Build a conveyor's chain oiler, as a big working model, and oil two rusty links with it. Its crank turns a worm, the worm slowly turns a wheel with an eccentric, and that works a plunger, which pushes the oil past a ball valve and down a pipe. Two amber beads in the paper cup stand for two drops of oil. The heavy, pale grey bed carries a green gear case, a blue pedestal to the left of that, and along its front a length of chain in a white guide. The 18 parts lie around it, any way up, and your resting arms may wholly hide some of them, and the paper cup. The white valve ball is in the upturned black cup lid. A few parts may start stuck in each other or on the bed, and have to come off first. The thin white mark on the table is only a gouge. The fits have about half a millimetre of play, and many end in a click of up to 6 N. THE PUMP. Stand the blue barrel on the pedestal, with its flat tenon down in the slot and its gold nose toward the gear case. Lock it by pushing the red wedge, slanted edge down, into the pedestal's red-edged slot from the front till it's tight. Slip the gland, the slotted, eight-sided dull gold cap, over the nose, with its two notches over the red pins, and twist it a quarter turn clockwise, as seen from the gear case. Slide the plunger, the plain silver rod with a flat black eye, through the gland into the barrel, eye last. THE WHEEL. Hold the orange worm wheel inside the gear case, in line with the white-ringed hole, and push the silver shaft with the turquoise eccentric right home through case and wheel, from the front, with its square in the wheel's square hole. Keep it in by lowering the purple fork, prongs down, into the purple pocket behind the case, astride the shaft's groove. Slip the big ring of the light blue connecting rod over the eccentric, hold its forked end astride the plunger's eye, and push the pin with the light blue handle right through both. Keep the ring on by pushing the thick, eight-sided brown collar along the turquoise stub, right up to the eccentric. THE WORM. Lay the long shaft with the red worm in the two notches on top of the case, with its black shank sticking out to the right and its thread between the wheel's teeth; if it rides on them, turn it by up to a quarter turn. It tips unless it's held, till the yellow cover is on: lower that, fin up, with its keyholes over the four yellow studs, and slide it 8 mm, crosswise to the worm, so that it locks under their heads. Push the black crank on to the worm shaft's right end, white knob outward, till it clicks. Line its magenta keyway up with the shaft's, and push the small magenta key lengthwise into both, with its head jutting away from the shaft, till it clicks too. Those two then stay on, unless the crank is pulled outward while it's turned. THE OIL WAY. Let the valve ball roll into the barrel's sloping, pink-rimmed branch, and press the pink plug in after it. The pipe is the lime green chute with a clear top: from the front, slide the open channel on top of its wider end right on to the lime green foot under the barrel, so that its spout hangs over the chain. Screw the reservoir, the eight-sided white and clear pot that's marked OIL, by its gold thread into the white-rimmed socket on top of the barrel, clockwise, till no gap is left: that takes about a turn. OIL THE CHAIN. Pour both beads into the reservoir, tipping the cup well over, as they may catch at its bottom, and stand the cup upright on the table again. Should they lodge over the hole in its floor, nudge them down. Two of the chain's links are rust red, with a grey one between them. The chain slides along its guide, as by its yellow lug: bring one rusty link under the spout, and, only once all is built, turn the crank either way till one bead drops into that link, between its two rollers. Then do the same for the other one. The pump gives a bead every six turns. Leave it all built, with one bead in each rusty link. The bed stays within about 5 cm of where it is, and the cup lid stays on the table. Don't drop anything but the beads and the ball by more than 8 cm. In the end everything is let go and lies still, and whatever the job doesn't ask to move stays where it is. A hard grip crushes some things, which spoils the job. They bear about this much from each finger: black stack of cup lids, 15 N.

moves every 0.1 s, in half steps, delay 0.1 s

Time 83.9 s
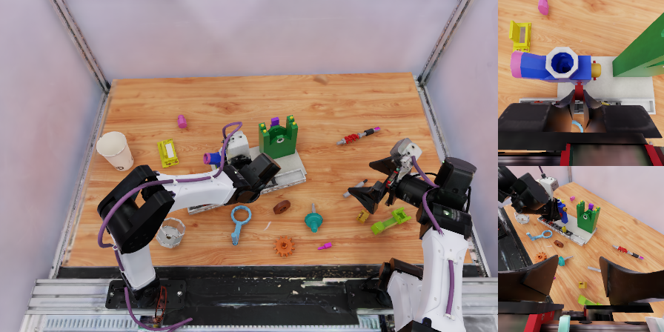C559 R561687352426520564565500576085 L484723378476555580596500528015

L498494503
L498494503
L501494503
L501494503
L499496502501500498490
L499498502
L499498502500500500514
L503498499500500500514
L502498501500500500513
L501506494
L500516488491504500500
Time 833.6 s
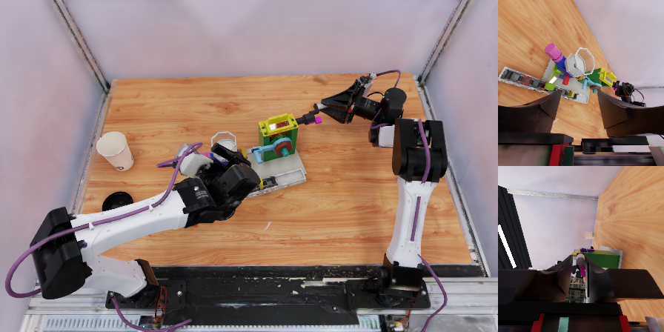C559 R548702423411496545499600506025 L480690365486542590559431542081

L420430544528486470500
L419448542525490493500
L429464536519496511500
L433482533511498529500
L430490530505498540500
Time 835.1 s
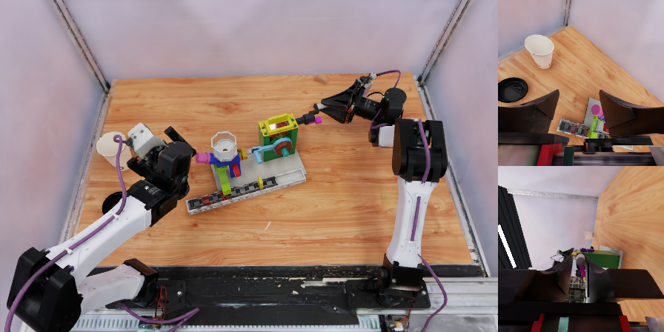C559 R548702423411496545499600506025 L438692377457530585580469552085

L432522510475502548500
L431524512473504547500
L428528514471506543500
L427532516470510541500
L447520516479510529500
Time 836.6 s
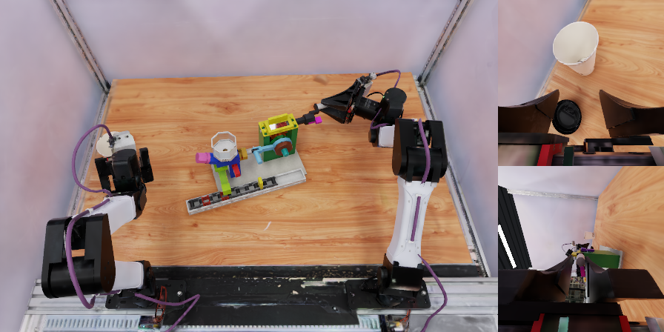C559 R548702422411496545499600506025 L400721379454547575589523541085

L493482533528524491500
L496476535527524492500
L499470534525520496500
L496470528529520493500
L494472522531522490500
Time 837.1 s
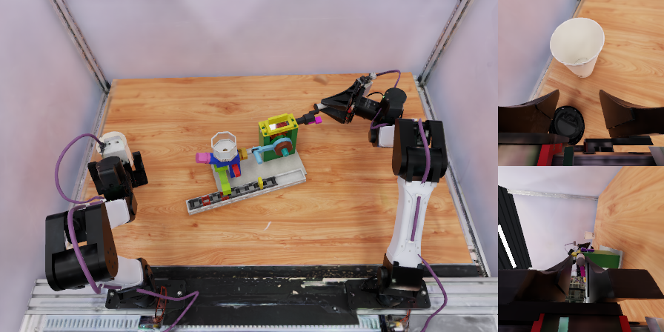C559 R548702422411496545499600506025 L398724380464545582593512534085

L490474517536524486500
L495470520531522490500
L504460525528518495500
L511454529525516500500
L509454526524512502500
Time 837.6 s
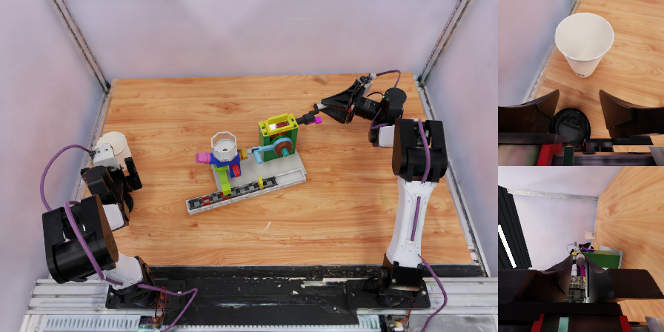C559 R548702422411496545499600506025 L395727379473542587596502529085

L503460523521508503500
L501464519519506504500
L500468516514504503500
L499478511510502503500
L497486505506500501500
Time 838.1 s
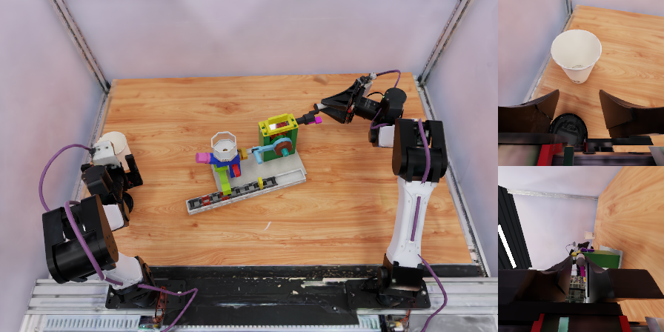C559 R548702422411496545499600506025 L397723382477536591597501524085

L498490503
L497494501
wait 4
L492504509
L488506521
L482510531
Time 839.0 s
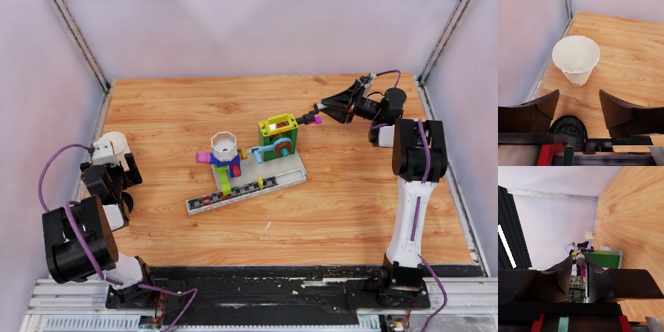C559 R548702422411496545499600506025 L397722383477534591597500524085

L478510543
L478498554
L481492558507500504500
L484492557507500504500
L484496557507500504500
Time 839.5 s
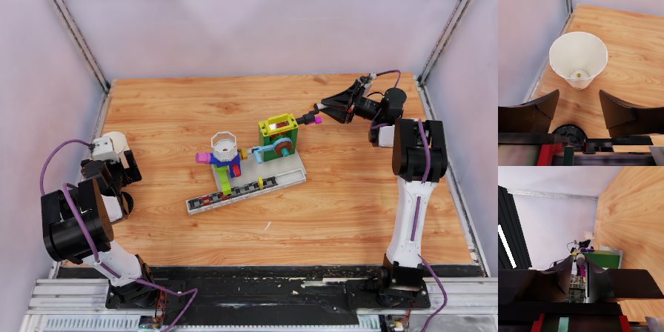C559 R548702422411496545499600506025 L394726388477536590597500525085

L485496556507500504500
L488496550507500504500
L491494545505500503500
L495490536505500503500
L497492537
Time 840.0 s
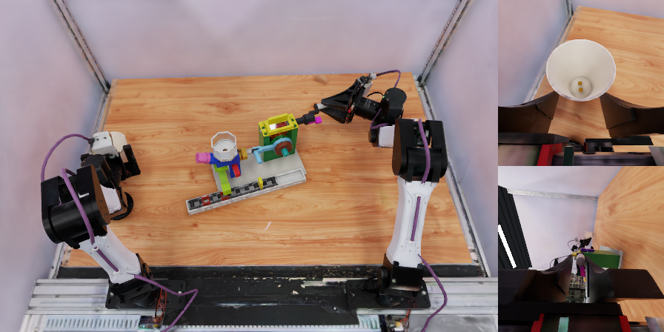C559 R548702422411496545499600506025 L392728393477536591597500525085

L498494536
L495498536
L495498536
L495496534
L498496529
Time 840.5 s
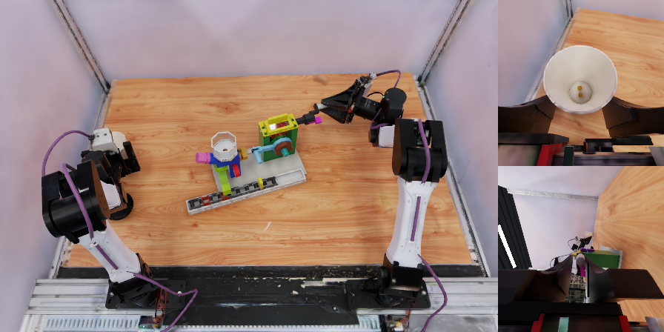C559 R548702422411496545499600506025 L391728397477535591597500524085

L498494524
L499492522
L500492521
L500492521
L500492521
L501494519
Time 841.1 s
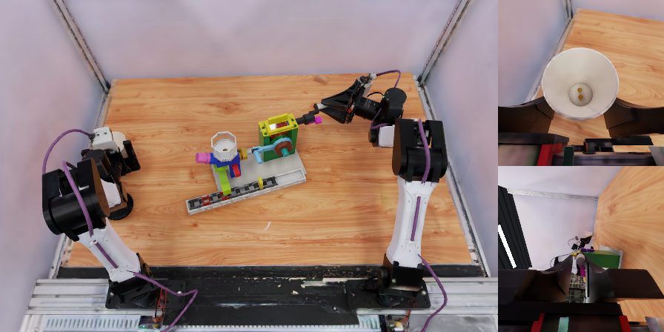C559 R548702422411496545499600506025 L391728398477535591597500524085

L499496511
L498498503
hold
hold
hold
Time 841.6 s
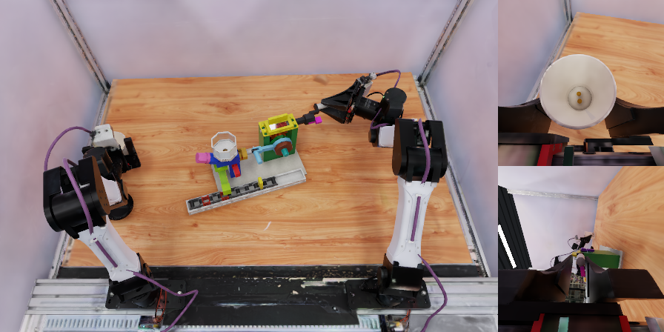C559 R548702422411496545499600506025 L391728400477534591597500524085

L499500502500500500495
L499500502500500500495
L499500502500500500495
L500502500500500500490
L500504500500500500495
L500504500500500500490
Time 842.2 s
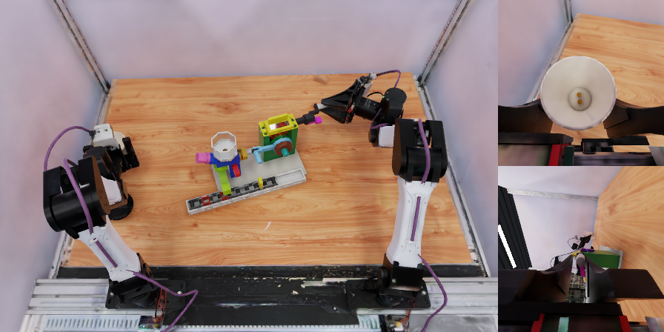C559 R548702422411496545499600506025 L391727400477533591597500524077

L500504500500500500490
L501504498498500499495
L501504498498500499495
L501504498498500499495
L501504498498500499505
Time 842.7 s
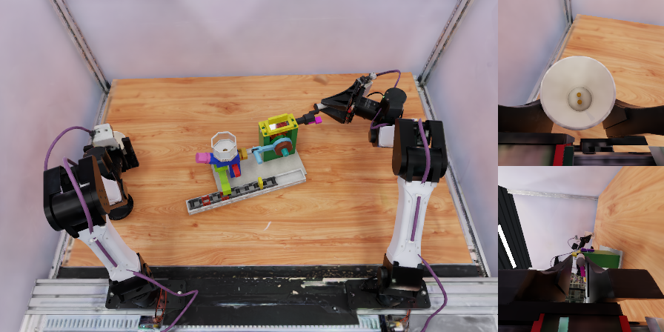C559 R548702422411496545499600506025 L391727400477533592597501524075

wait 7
L501496498
L501488498
L501480498
L502474497
L502444497
L501416498
L511388513499510506500
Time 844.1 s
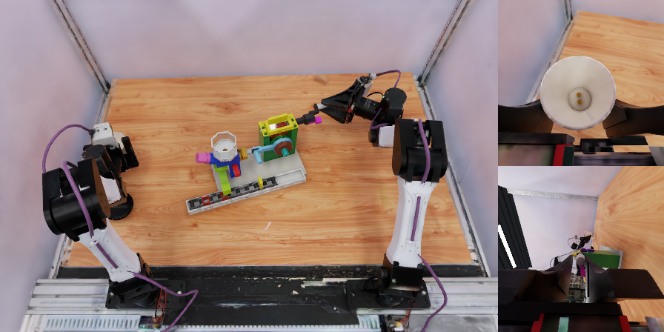C559 R548702422411496545499600506025 L391726400477536590597500525075

L521374528495518513500
L540400532484530516500
L554436526474540522500
L566470514467546522500
L569482507466550524500
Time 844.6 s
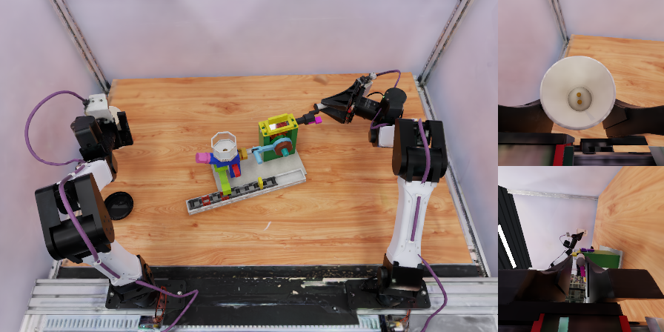C559 R548702422411496545499600506025 L394705407484537591599507515075

L573480505470554524500
L573476505473556524500
L574478503476556523500
L577482502476558523500
L580490497477558521500
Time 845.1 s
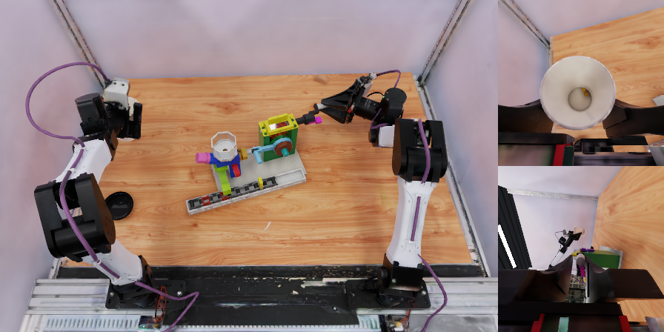C559 R548702422411496545499600506025 L406700411503550586597519486075

L581492495477560521500
L580492488480560519500
L580488488483562518500
L582486482484562516500
L584484481485564514500
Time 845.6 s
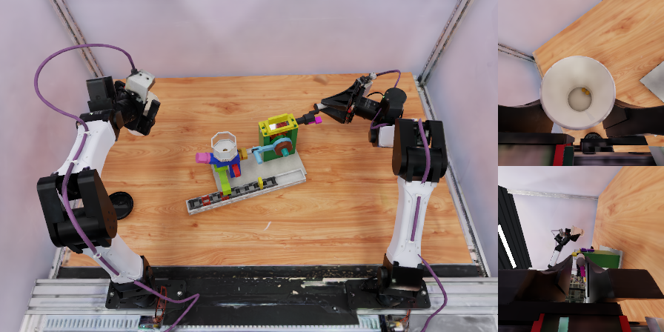C559 R548702422411496545499600506025 L419696412522561576585526455075

L586484477488564514500
L586484473489566512500
L586484466489566512500
L587480464490566510500
L588480458491566508500
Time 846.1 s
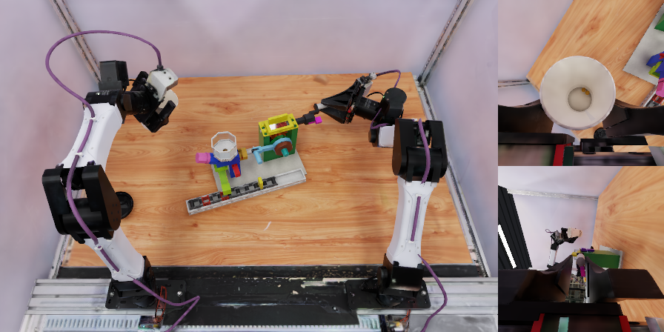C559 R548702422411496545499600506025 L433692411539569561563529428075

L588480453492566507500
L588482446492566507500
L587482443493566508500
L586482441496566507500
L580484440496562507500
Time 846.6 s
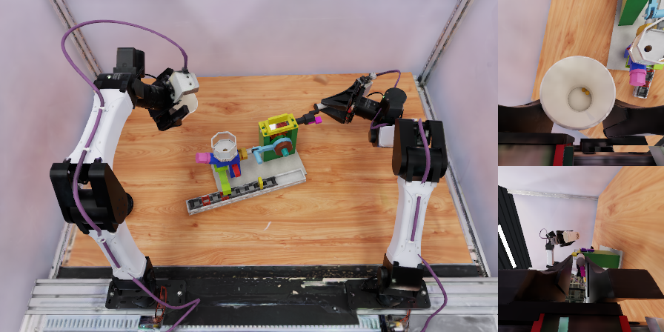C559 R548702422411496545499600506025 L447687406551574543533530410075

L559490448496548502500
L550494452497544505500
L543498456497538505500
L543498460499536506500
L539498463500534504500
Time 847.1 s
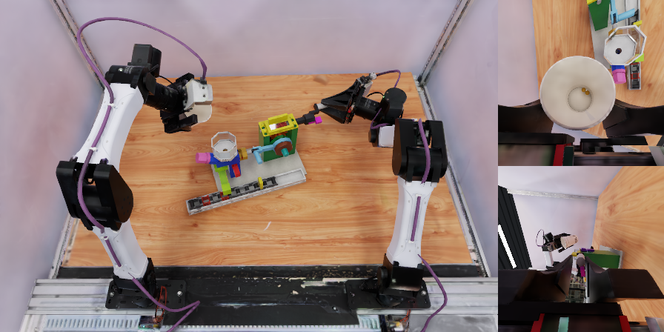C559 R548702422411496545499600506025 L457686399555578530508530405075

L525498473501524503500
L516504479502520505500
L513508482505518507500
L513510482506516510500
L512514479507516513500
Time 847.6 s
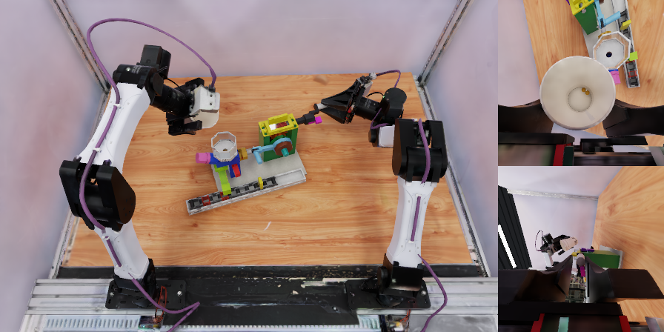C559 R548702422411496545499600506025 L461686397555580525496532405075

L510518478506516515500
L507514479508514514500
L504504484508512509500
L501496487507508504500
L500488488506506501500
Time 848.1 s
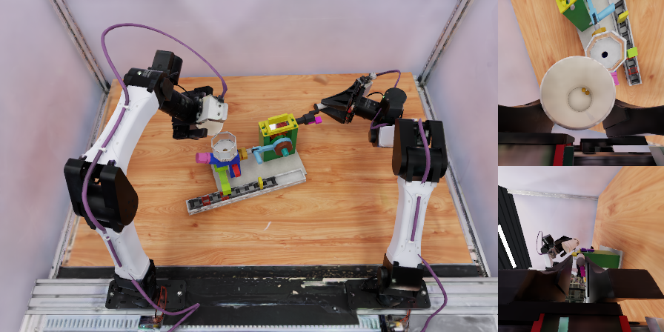C559 R548702422411496545499600506025 L463690395550584522489532406075

L500488488507506499500
L501488487505506498500
L501488487505506498500
L502490492504504498500
L503498495
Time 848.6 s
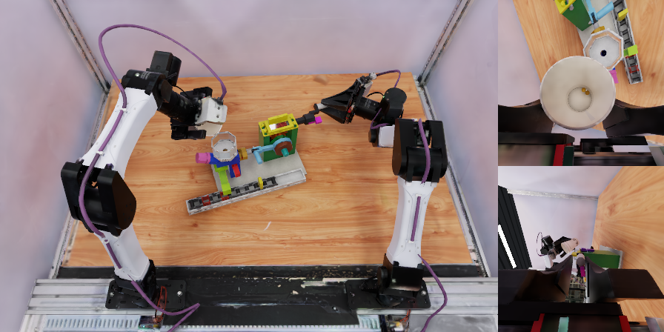C559 R548702422411496545499600506025 L462688394550583524487535407075

L504506498
L503508499
L504504500
L504500500
hold
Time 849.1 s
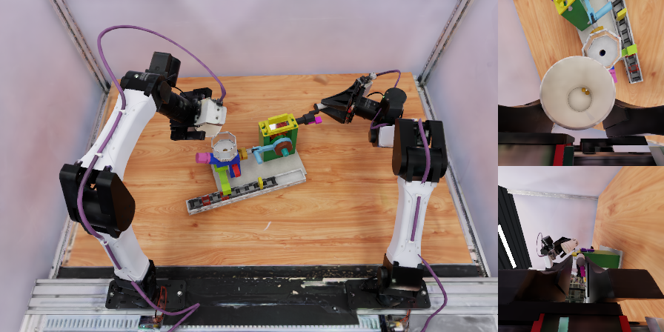C559 R548702422411496545499600506025 L462688394550583524486535408075

hold
hold
hold
hold
hold
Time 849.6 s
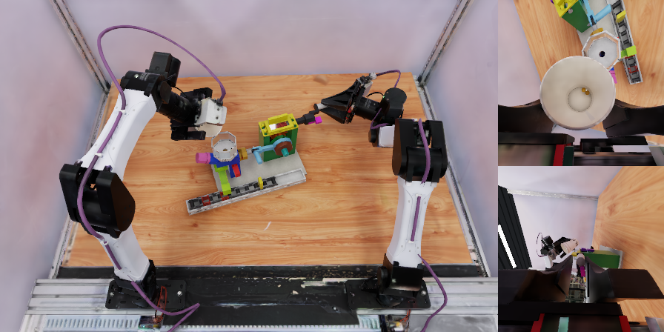C559 R548702422411496545499600506025 L463688394551583524486535408075

hold
L498500503507500513500
L498498503515498527500
L495496504521498540500
L491494504527496545500
L479488504530494549500
L471482507532490548500
L471478511532490545500
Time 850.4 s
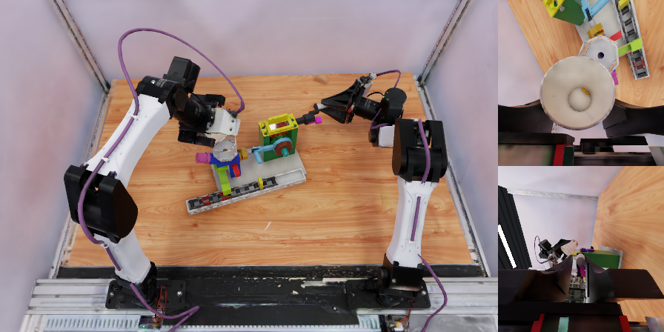C559 R548702422411496545499600506025 L466689393536588530476540412075

L473480512529490542500
L474482510527490538500
L474482509526490535500
L475482507521492528500
L476478510517492519500
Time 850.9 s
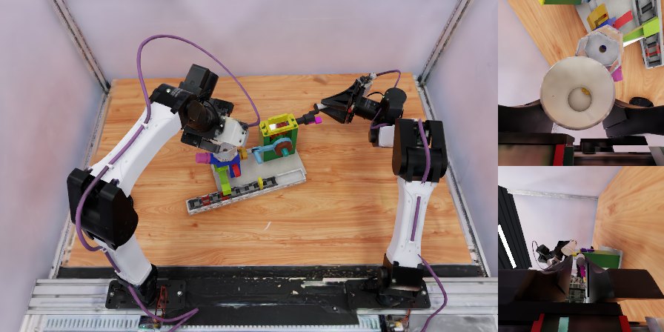C559 R548702422411496545499600506025 L466689393518589541467545417075

L476478510514492512500
L477480508511492509500
L481482505509494508500
L483482506509494508500
L485484503509496505500
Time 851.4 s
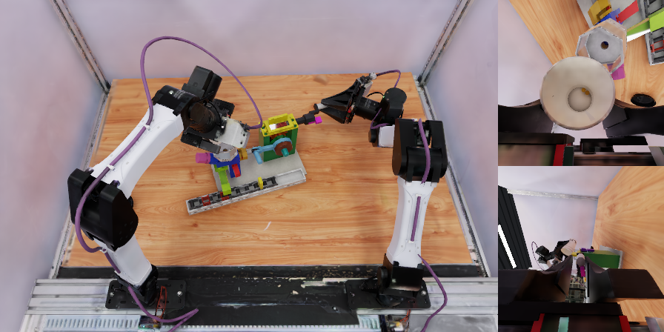C559 R548702422411496545499600506025 L464688393514589544466546418075

L489490503505496503500
L495496502
hold
L500504500
L502504501
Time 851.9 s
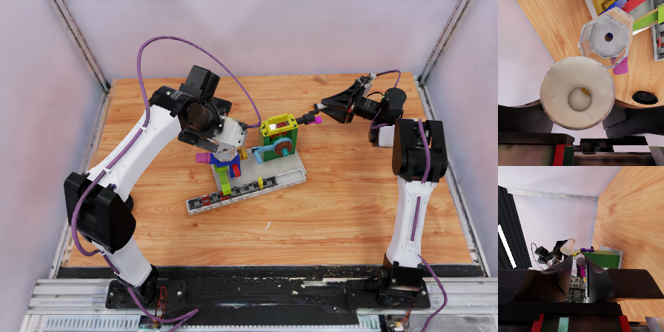C559 R548702422411496545499600506025 L463685394511587548467549419075

L502504501
L502504501
L502504501
L502504501
L502504501
L502504501
L502504501
L499506502502500508500
L496508502506500515500
L499506502508500518500
L500504500509500521500
L501504498509500521500
L498504499510500519500
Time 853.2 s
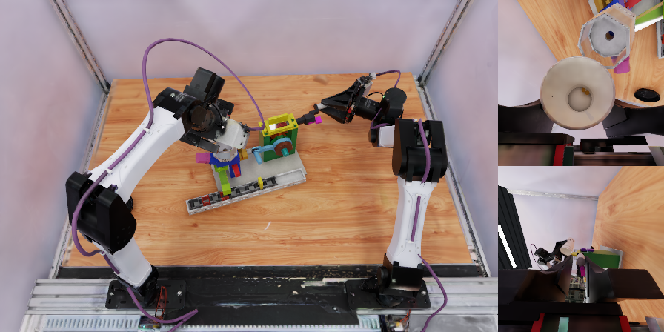C559 R548702422411496545499600506025 L463685394506586550464549421075

L497504501508500518500
L497502501508500518500
L497496501509500517500
L500496500509500517500
L500498500509500517500
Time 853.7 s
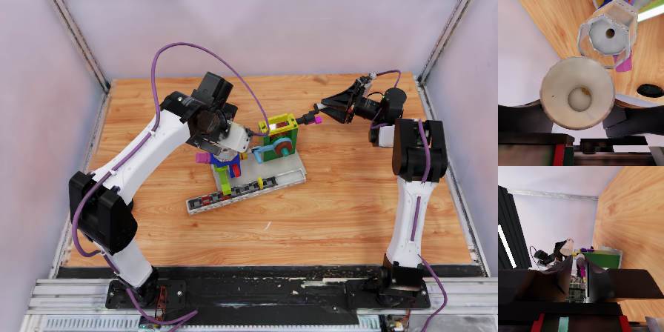C559 R548702422411496545499600506025 L463684393499584554461550423075

L498498499508500518500
L498500499508500518500
L497500498508500518500
L497502498507500520500
L499502497507500520500
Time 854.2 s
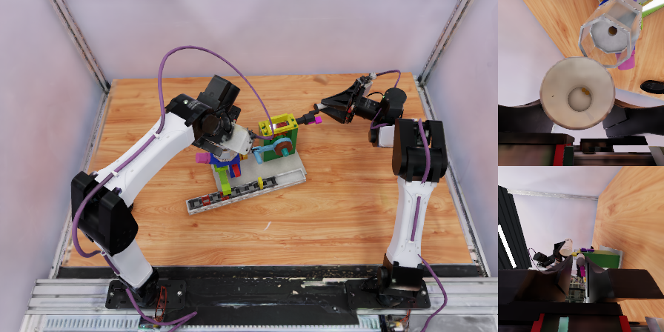C559 R548702422411496545499600506025 L464683393494581558457550425075

L499498497511500522500
L501498498510500524500
L499498497511500525500
L498496499511498525500
L499496497514498528500
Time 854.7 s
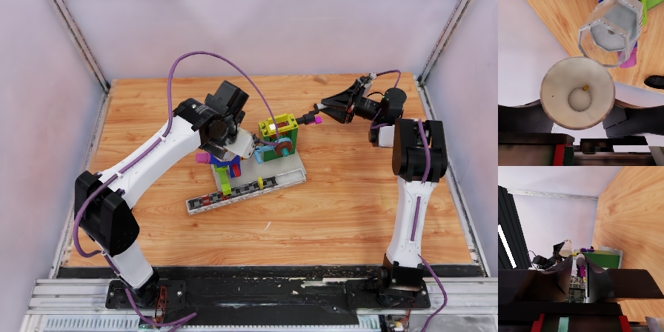C559 R548702422411496545499600506025 L465681392487577562453550428075

L499494497515498531500
L498498499510498526500
L496500500507498520500
L490500501506498515500
L492500502503500511500
